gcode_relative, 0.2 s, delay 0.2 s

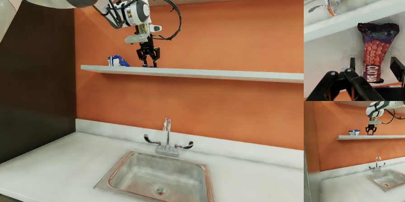R 763 -90 528, 40 -11 -91, 28 96 0, 60. Camera -76 -352 454, 95 28 -15, 29 -96 5

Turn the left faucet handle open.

G91 G1 X-28.7 Y-0.3 Z14.1 A0.0 B-0.2 C0.0 S60.3
